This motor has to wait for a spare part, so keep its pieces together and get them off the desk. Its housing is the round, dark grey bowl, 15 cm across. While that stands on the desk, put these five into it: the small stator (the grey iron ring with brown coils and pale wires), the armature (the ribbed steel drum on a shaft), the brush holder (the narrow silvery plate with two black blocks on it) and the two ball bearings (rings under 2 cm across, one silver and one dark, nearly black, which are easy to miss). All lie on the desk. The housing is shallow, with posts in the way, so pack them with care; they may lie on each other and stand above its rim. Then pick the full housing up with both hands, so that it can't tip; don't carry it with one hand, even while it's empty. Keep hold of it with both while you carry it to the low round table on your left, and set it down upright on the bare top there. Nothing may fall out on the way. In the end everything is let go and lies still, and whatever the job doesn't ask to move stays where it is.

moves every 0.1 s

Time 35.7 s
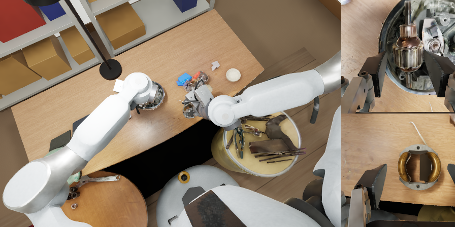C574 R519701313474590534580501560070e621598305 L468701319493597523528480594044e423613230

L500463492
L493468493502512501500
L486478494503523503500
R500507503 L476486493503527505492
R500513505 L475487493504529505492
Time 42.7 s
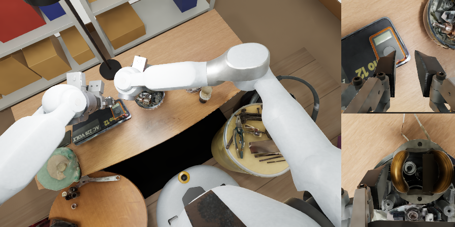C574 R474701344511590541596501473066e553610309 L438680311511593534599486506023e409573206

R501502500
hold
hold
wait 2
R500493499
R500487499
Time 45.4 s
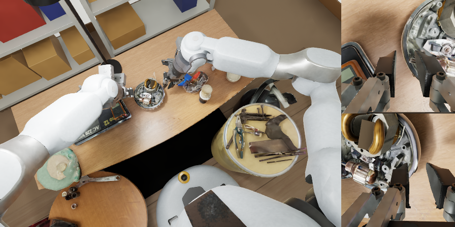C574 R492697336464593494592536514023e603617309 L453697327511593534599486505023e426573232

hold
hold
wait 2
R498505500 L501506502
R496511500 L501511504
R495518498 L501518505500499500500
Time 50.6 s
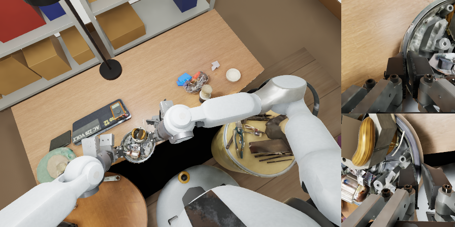C574 R478701271465593492591536521011e592639301 L445701266509593536598486514008e406567186

R497498479e490495505 L497499476
R497497480 L497498477
R495496475501499500490 L495497472501500500493
R497498479 L498500476
R497498480 L498499477500499500493
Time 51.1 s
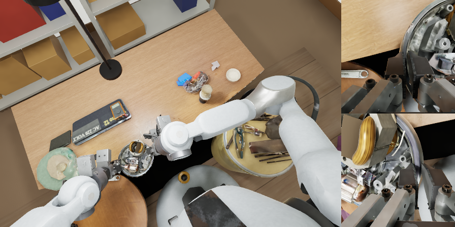C574 R477702259465593491591536522011e585640301 L444701253509593535598485515008e405568171

R495497475501499501491e482495504 L495497472
R498498479e485490507 L498499476e501508466
R497500481 L497500478500499500493e503510465
R493501476 L493501474
R497501479 L497502478
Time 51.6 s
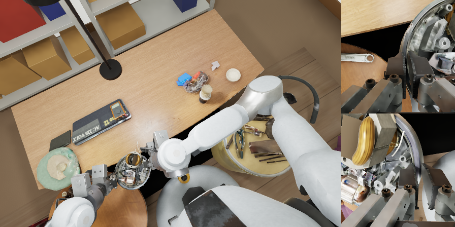C574 R475702246465593491590536523011e577640301 L442702239508593535597485517008e406572153

R496503481500498499491e481495502 L496504479500499500493
R491506477e474495501 L491506475
R494506482 L494506479
R492508485 L492508482500499501493
R488512481501499501491 L488511479501498501493e504491496
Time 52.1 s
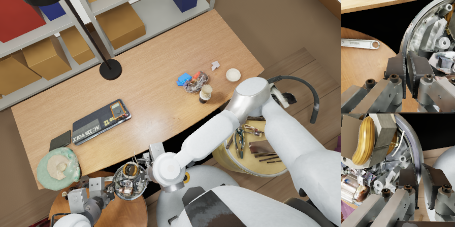C574 R471706235465593490590536525011e568641300 L438707228507593536597485518008e409572144

R492510483e482499497 L492510481
R491512486e482498497 L490512485
R486517486501499500491 L486516484501499501493
R490513487 L490513485
R490515489501499500491 L490515487
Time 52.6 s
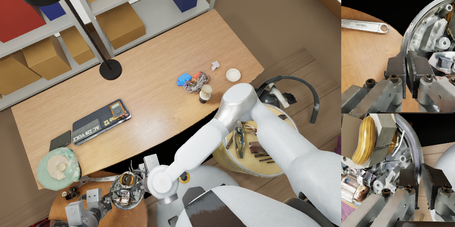C574 R467714227466593489589536527010e559643296 L434714219507593535597485520008e410571143

R486521488501499501491 L486521486501499501493
R490516490 L490517487
R489516491500499500491 L489517489
R485522490500498500491 L485522488501499500493
R489517491 L489517488
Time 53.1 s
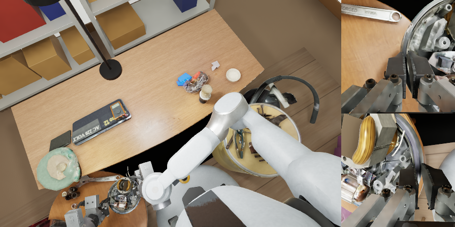C574 R462724220466593488589536529010e554648290 L429724211506593536596485522007e409577140

R489516492e495516483 L488517489500498500493
R485522490e494520477 L485522488
R489516491500500500491 L489517489
R488516492501499500491 L488516490500499501493
R485520491 L485520489
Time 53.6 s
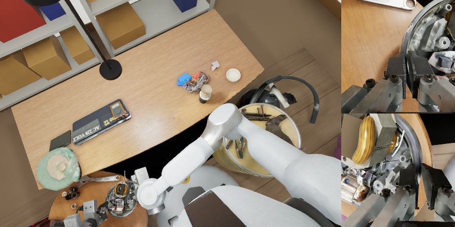C574 R456734215466593488588536530010e551654282 L424734205505593536596485523007e410585136

R489516491e497514482 L489517489500498500493
R491514496500499500491e502514483 L491514494
R492515497 L491515496
R493513497 L492513496
R495510500 L494511499
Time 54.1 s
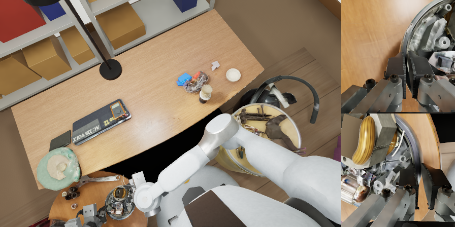C574 R453742211466593487588536531010e550659274 L421742201505593536596485525007e412593130

R496509502 L496510501
R497508502e506509490 L496509501
R496506502e507510489 L495506502
R497504502 L496504502
R496503503 L496504504
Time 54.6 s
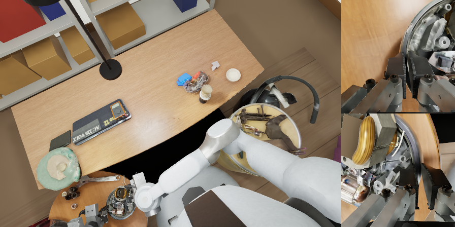C574 R453747211467593487588536532010e552663271 L421747200505593536596485525007e415599126

R496504504 L495504504
R497505504 L496505503
R498505506e505506494 L498504503
R500500500500500500491 L500500500
R500500500 L500500500500500500493
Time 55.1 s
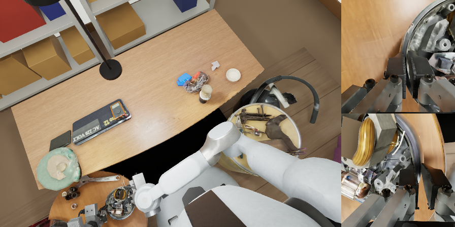C574 R452747209465593487587537532010e553664269 L419748200504593535596486524008e416601126

L501496501
R500500502 L500496501
R500500502 L500496502e498496502
R500500503 L500497504
R500500503 L500497504
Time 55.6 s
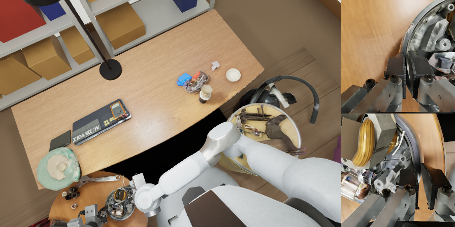C574 R452747209466593486587537532010e553664268 L420747200505594535596486525008e415600126

R500500503 L499498504
R500500502 L499498504
R499500502 L499498503
L500498503
L500499502
hold
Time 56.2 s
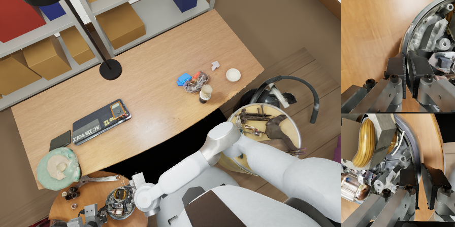C574 R452747210466593487587537532010e553664268 L420747200505593535596486525008e415600126

hold
R500500500500499500514 L500499501500500500514
R500500500500499500512 L500500501500500500512
R500500499500500500510 L500500501500500500510
L503501497
L502501497
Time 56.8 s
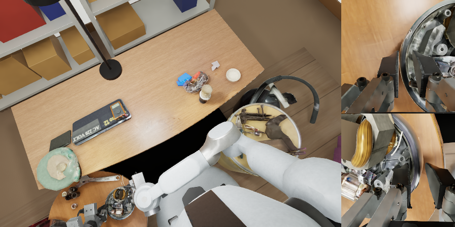C574 R452747210466593487587537532021e553664269 L419746201504593536596486525018e415599126

L502501497
L502501498
R503494500 L501495496
R505488501 L500488495
R507479503 L499480493
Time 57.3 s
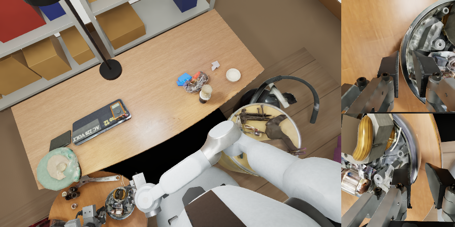C574 R454744210466593487587536532021e554664270 L419743199504593536596486525018e413593131

R508474505 L501476490
R509465505e513500508 L501469486
R511460506e514499508 L502464484
R508467503 L502471489
R505477502 L503480493
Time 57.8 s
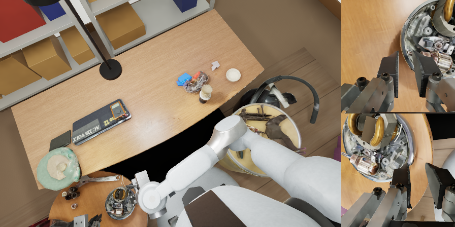C574 R459729212466593487587536532021e558663274 L418729193504593535596486525018e408571148

R503489502 L502490497
R500495501 L500496500
R499499502
hold
hold
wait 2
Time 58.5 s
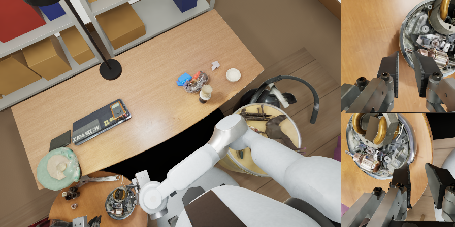C574 R459727212466593486587537532021e558662275 L419727193504593535596486525018e408568150

hold
hold
hold
hold
hold
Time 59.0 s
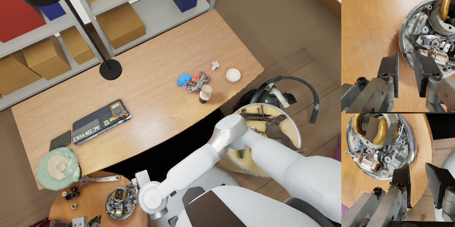C574 R459727212466593487587537532021e558662275 L419727193504593535596486525018e408568150

hold
hold
hold
hold
hold
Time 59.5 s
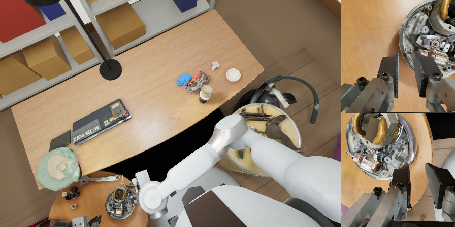C574 R459727213466593487587537532021e558662275 L419727193504593535596486525018e408568150

done
